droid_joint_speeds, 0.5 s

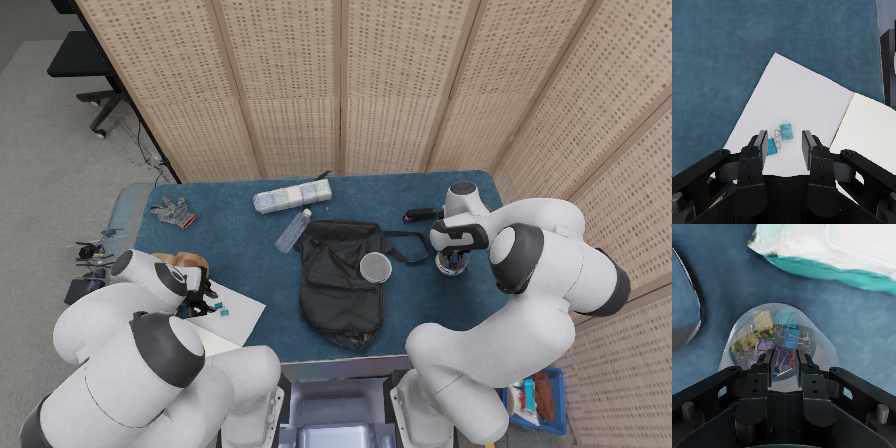R joints -58 21 40 -137 -42 138 -31, 429 -412 51, -18 -18 -97, 4 -98 17, 21. L joints 14 -20 27 -169 -11 138 90, 248 382 115, 2 -34 -94, -100 -5 0, 34. Camera -96 2 1160, 51 0 -86, 0 -100 0

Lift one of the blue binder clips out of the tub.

[0.02, 0.03, -0.03, 0.01, -0.04, 0.02, 0.03, 0.75, 0.00, 0.00, 0.00, 0.00, 0.00, 0.00, 0.00, 0.60]
